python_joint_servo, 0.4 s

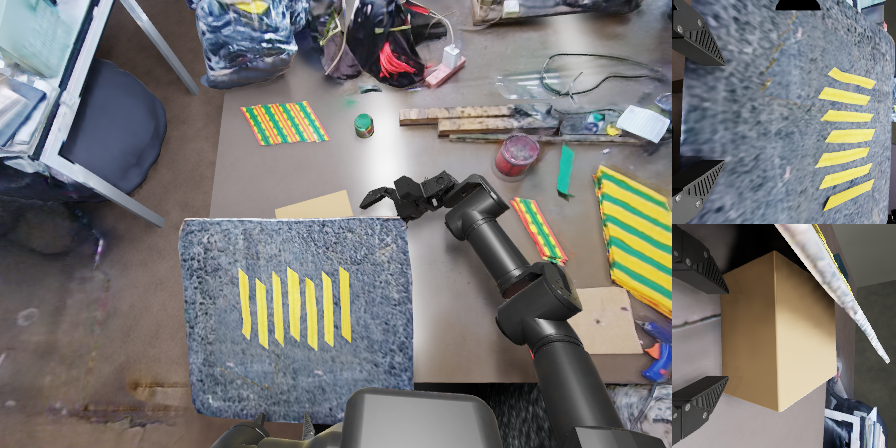R joints -52 -8 51 -35 -12 -10 78, 495 83 40, -24 80 -55, 96 27 -3, 98. L joints 72 22 -12 -84 9 -61 20, 23 282 -30, 90 5 -44, 6 -100 0, 108. Camera 168 22 990, 33 14 -93, 4 -99 -13
right.servo_j([-0.914, -0.135, 0.895, -0.605, -0.205, -0.173, 1.361])
right.gripper.move(0.098)
left.servo_j([1.259, 0.379, -0.204, -1.474, 0.156, -1.061, 0.350])
left.gripper.move(0.108)

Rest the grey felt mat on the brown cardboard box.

right.servo_j([-0.801, -0.363, 0.853, -0.912, -0.248, -0.067, 1.352])
right.gripper.move(0.108)
left.servo_j([1.297, 0.371, -0.195, -1.509, 0.129, -1.054, 0.367])
